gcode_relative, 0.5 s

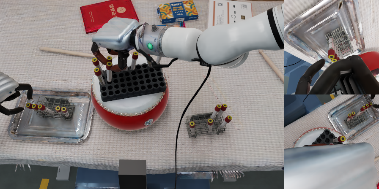R 362 81 236, -26 33 -91, 57 81 13, 14, tips -12 96 117, -29 110 147, -27 73 82, -42 76 72, -57 80 60. L 326 345 99, -1 -49 -87, 85 -47 25, 29, tips 8 97 123, 28 123 146, 27 80 87, 42 86 73, 58 86 61. Camera -12 -17 722, 51 3 -86, 2 -100 -2

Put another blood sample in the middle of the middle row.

T1 G91 G1 X0.7 Y1.3 Z-13.5 A0.0 B0.0 C0.0 S0.0
T2 G91 G1 X1.9 Y-2.7 Z-11.9 A0.0 B0.0 C0.0 S35.2
